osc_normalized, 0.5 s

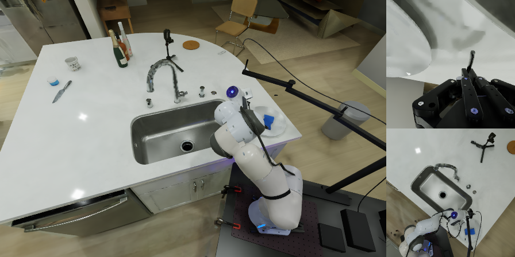R 678 205 67, 62 -27 -74, 39 92 -1, 7. Camera -308 298 978, 58 17 -80, 27 -96 0

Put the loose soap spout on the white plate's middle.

[-0.179, -0.329, -0.050, 0.001, -0.013, 0.059, 0.99]
